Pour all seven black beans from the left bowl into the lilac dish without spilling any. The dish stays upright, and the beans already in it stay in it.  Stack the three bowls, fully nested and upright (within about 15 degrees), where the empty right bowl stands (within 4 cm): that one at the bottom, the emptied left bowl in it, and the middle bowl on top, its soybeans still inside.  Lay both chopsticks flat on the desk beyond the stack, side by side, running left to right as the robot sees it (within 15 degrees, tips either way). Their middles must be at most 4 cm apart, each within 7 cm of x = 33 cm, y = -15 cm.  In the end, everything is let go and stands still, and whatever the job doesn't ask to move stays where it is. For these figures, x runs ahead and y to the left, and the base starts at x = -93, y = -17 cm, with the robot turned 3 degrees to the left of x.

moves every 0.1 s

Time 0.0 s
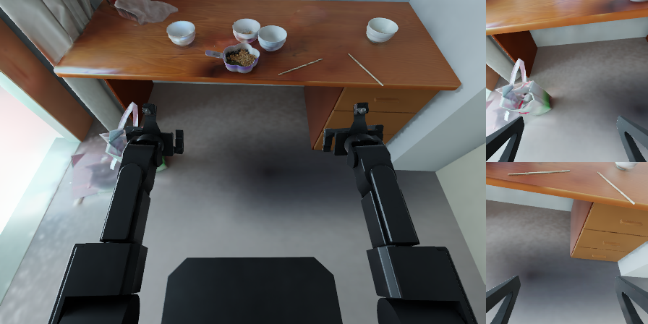C561 R571625354510551585599485498099e577603235 L435628354492555583599513500099e429603237

R508498488496498500500 L498497495496500499460
R517497475493497500500 L496496490491501498460
R527493468493497498500 L495488491492502498460
R531493466493498497500 L488485491492501499472
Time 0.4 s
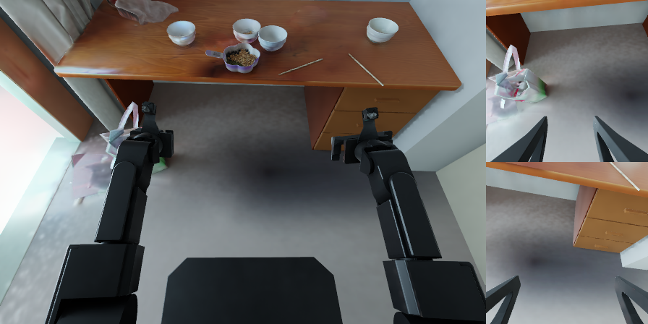C561 R574626346505559580599486503099e581602230 L436629350496565576600510497049e428603237

R526491471494497498500 L487487491492501500488
R523491471493497499500 L489486493493501500500
R526491470493497498500 L490486493492501499500
R526491470494497497500 L490484495493501499500
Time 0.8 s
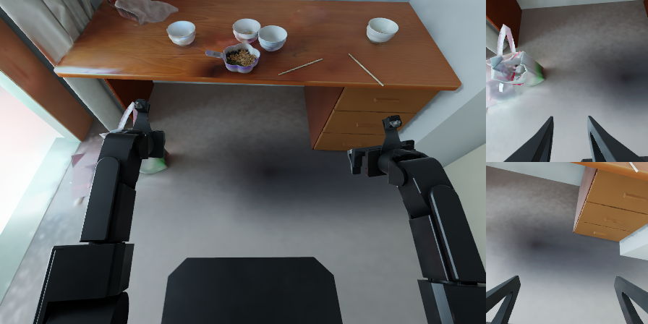C561 R582624334501568574599487510099e591598222 L434627344499577564600506495036e425602237

R526493469493497497500 L488483495493501499500
R524493469492496499500 L489484493492501499500
R525492470492496498500 L488484494493500500500
R527492470493497497500 L489485494493501499500
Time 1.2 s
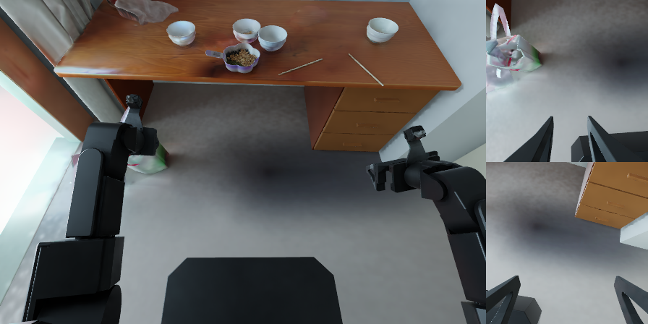C561 R591622321497577564598489518099e601591212 L431623339503587550600501493036e421600239

R525492470493497498500 L490486494492501499500
R524494469492497498500 L487486494492500500500
R524493470492496497500 L490485495493501499500e479489509
R524493469492496498500 L489486494492501499500e474487509
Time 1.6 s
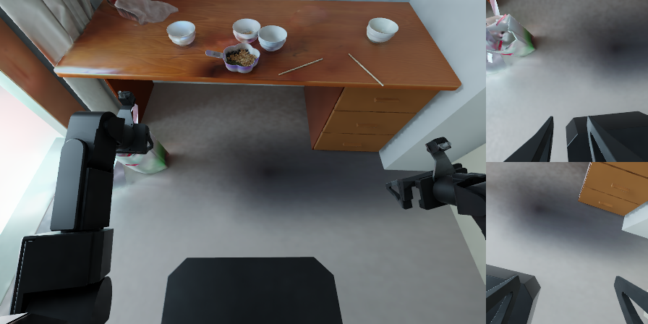C561 R598620308494584554596491525099e609583204 L428620335507593536600495493036e415597242

R524493470492496498500 L488487493492502501500
R525493470492497498500 L493488493492502499500
R524493470492497498500 L492489491490503501500e430448517
R524494470491496497500 L483488491491504506500e437445519
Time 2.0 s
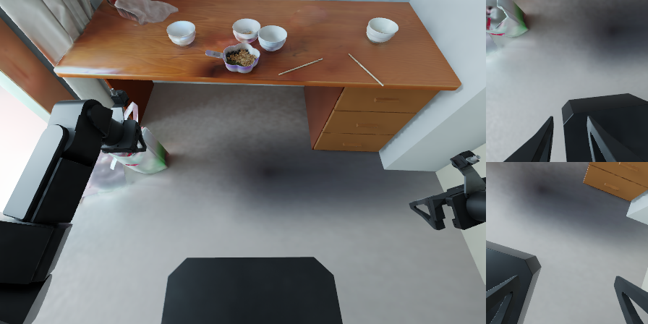C561 R606619296491590544595494531099e617573197 L426616330511597522599490494036e396584247

R524494470491496498500 L489488492492504503500
R524494472492497498500 L496491490491504500500
R523496474493498498500 L495493492492503500500e475464514
R517498481494498499500 L489492496495502502500
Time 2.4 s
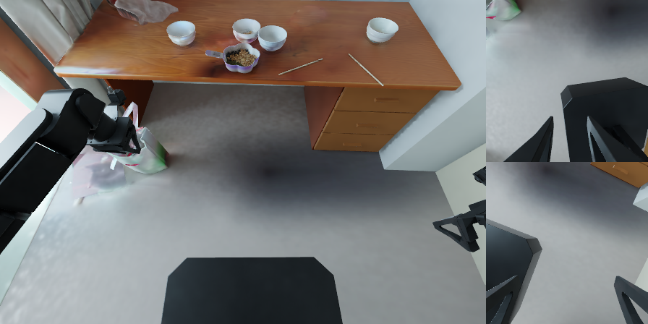C561 R613617285489593534593497537099e622563192 L425613327514599509599487492036e384570252

R516499484495499498500 L491493497496501502500
R514498487496499498500 L497497495496501500500e489481507
R512499488496500499500 L494497496497501502500
R511498491496500499500 L491495498498500502500
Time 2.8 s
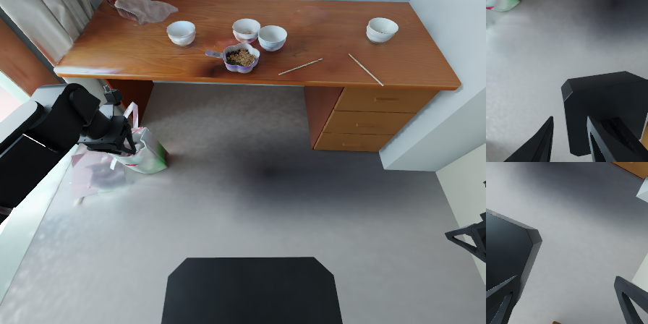C561 R616616281489595530592498539099e623559190 L424612325514599503599486492036e380564255

R510498492497500499500 L496497499498501500500e491481506
R510499492497499499500 L496497498e489477508
R509499492497499499500 L489496499499501504500
R510499493497500499500 L494497498498501501500
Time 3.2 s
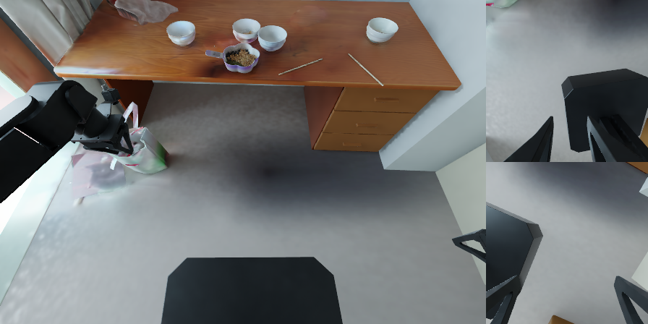C561 R618616278489596527592499540099e624556189 L423611324515599501599485492036e378558257

R508498495 L499498498
R507499496 L497498500e494484506
R506499498 L496499500e494484506
R505500499 L491497500500501504500
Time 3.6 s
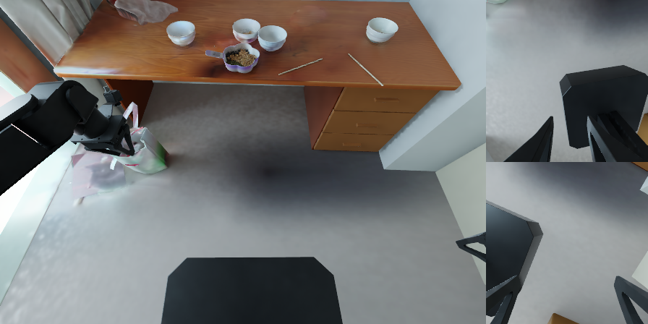C561 R619616277489596526592500540099e625555188 L423611323516599499598484491036e377556258

R504500499 L496499500
R504500499 L498499501
R504500500
R503499500
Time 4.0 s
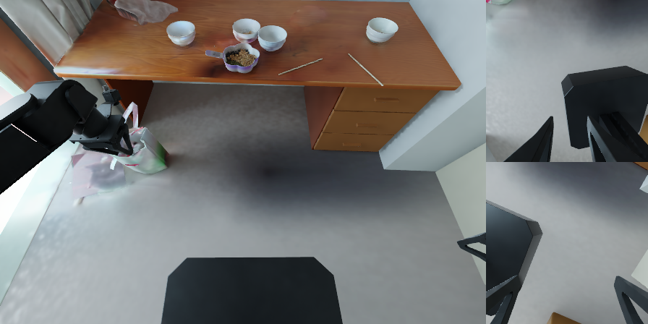C561 R619616277490596525592499540099e625555188 L423611324514599499599485491036e376555258

R502499500
hold
hold
hold
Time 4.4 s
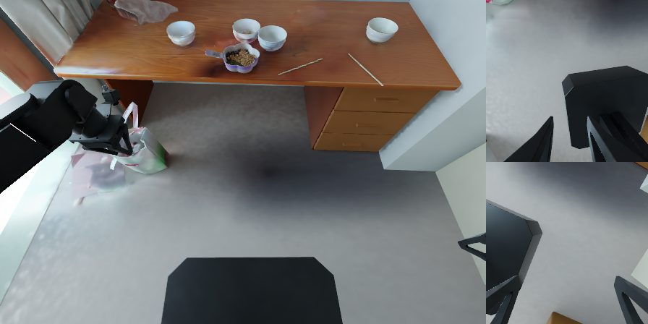C561 R620616277490596525592499540099e625554189 L422610324514599499599486491036e376555258

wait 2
B505500501
B510500501
B515500500
B519500500
B520500500
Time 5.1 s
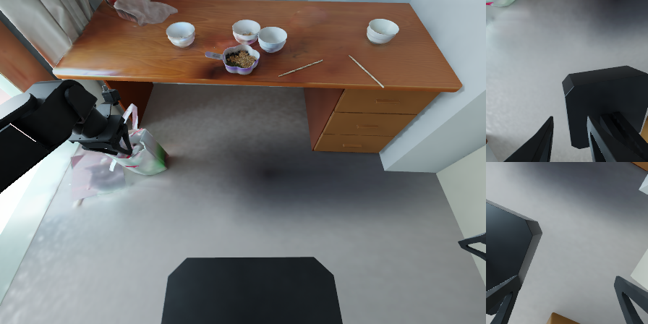C561 R624620278489596525591499541099e631558190 L427615323514599499599486492036e381559257

B520500500
B520500500
B520500500
B520500500
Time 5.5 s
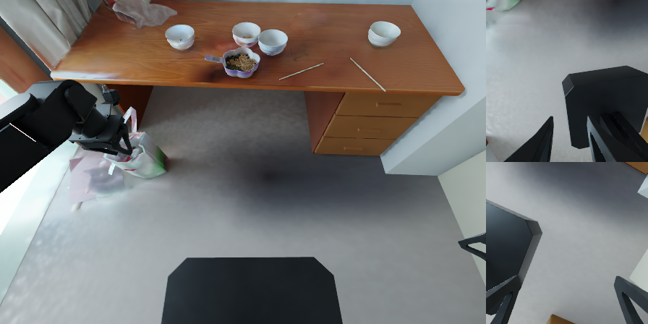C560 R624620273490596525592499540099e629558185 L427615321514599499599486490036e380559256

B521500500
B521500500
B521501500
B521501500
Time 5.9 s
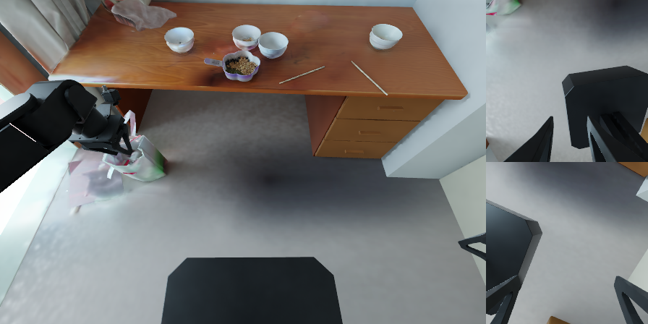C560 R621616277490596525592499540099e627555189 L424611324514599499599486491036e378555258

B520501500
B520501500
B520501500
B520501500
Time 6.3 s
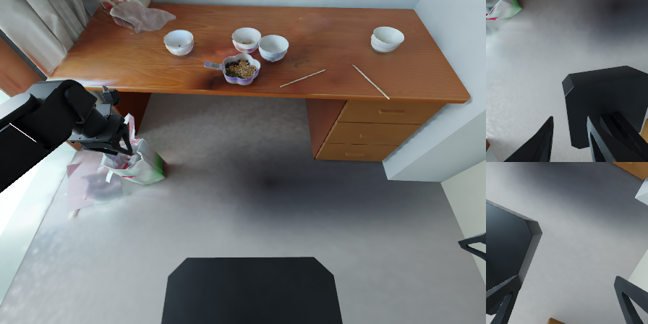C561 R621615271490596525592499540099e627554183 L424610318514599499599486491036e378554252

B521501500
B521501500
B521501500
B521501500
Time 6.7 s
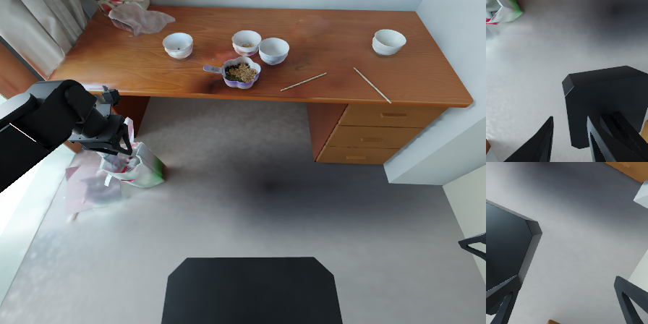C561 R625618278490596525592499540099e630557190 L428613325514599499599486491036e381557260

B520501500
B520501500
B520501500
B520501500
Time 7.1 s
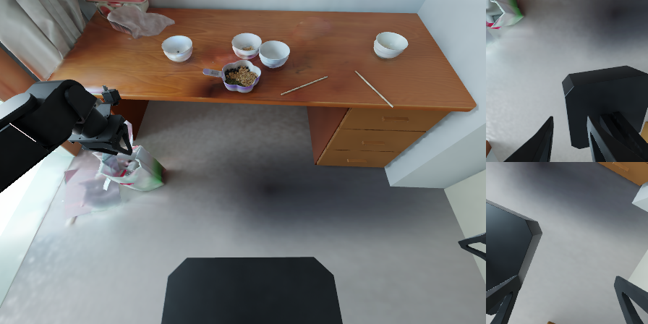C561 R623619271490596525592499540099e628558183 L426614319514599499599486490036e379558254

B521501500
B521501500
B521501500
B521501500
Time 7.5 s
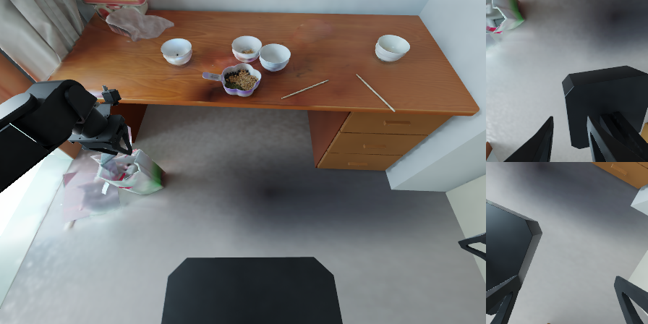C561 R628618272490596525592499540099e633556184 L431612320514599499599486491036e384557254

B520501500
B520502500
B520502500
B520502500
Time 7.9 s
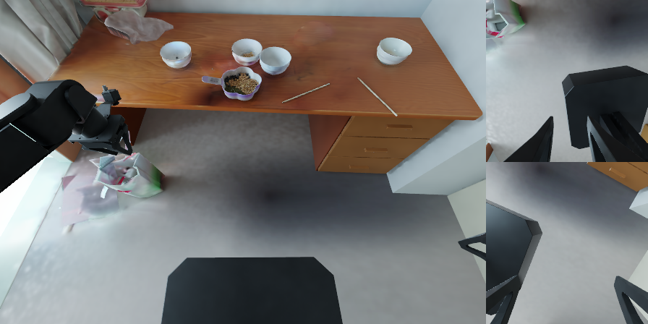C561 R628620272490596525592499540099e633558184 L430614319514599499599486491036e384559253

B521501500
B521501500
B521501500
B521501500
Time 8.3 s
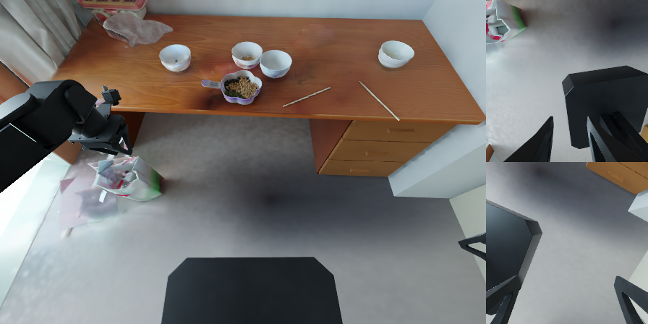C561 R624619274490596525592499540099e630557186 L427614321514599499599486491036e381558256

B520501500
B520501500
B520502500
B520502500
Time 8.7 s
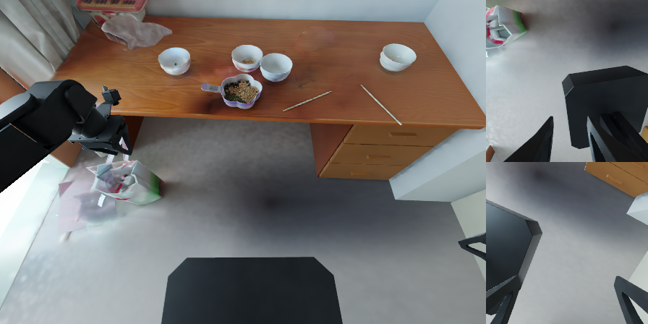C561 R622619267490596525592499540099e628558179 L425614314514599499599486491036e379559248

B520502500
B521501500
B521501500
B521501500
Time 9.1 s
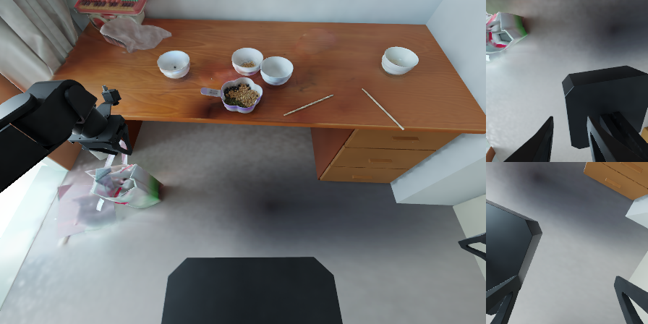C561 R623618273490596525592499540099e629557185 L426613320514599499599486491036e379557254

B521501500
B520501500
B520501500
B520501500
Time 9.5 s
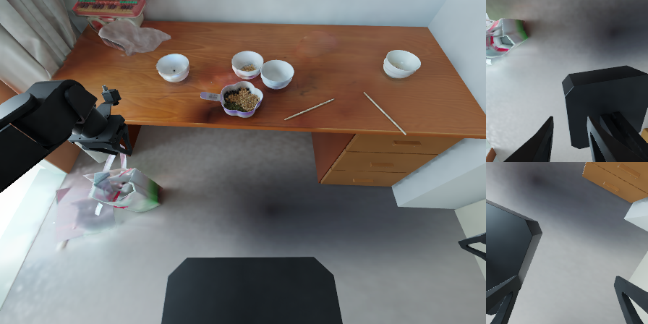C561 R622620272490596525592499540099e627558184 L424615319514599499599486491036e378559254

B520502500
B521502500
B521502500
B521501500
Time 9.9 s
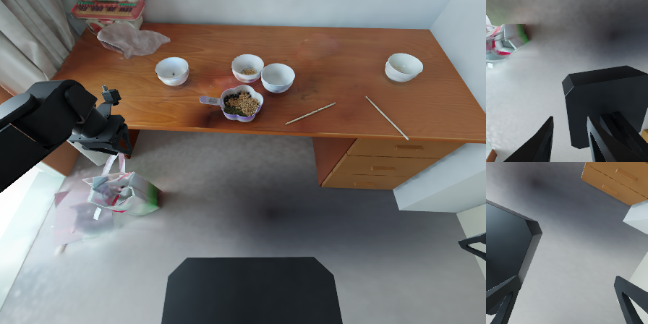C561 R626617269490596525591499540099e631555181 L428611315514599499599486491036e382556249

B521501500
B520501500
B520501500
B520501500
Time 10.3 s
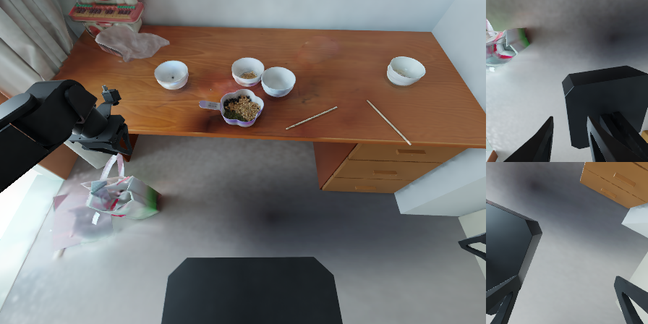C561 R623619274490596525592499540099e629558186 L426614321514599499599486491036e380558255

B520501500
B521501500
B521502500
B521502500
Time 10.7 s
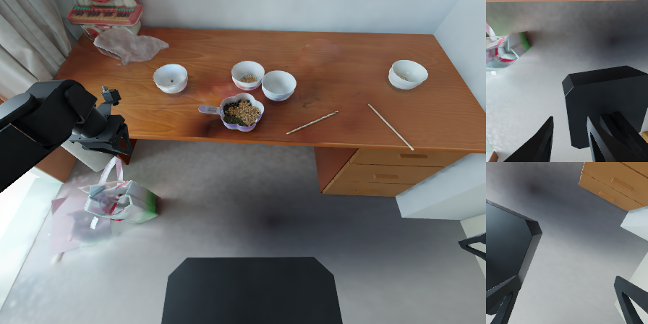C561 R623619274490596525592499540099e629557186 L426613321514599499599486491036e380558256

B521502500
B520501500
B520501500
B520501500
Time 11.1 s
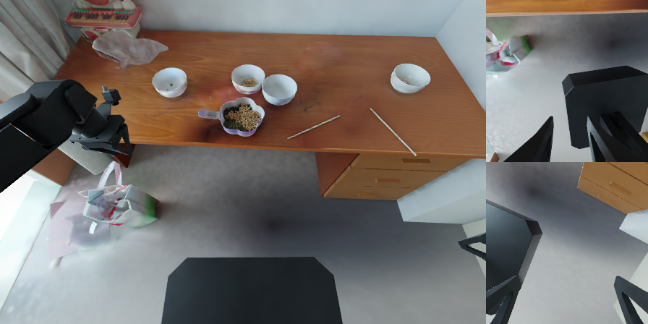C561 R621624274490596525592499540099e626563186 L424619321514599499599486491036e377563256

B520501500
B520501500
B521501500
B521502500
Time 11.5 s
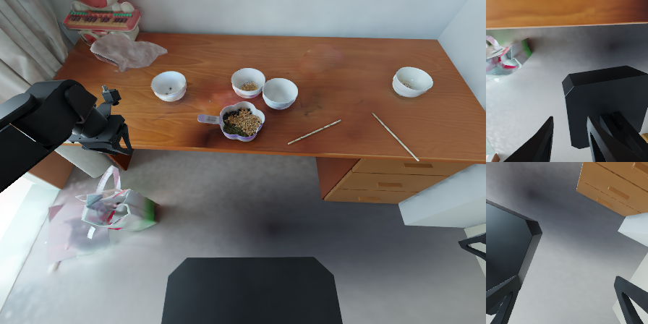C561 R623619273490596525592499540099e628558185 L426614321514599499599486491036e379558255

B521502500
B521502500
B520501500
B520501500
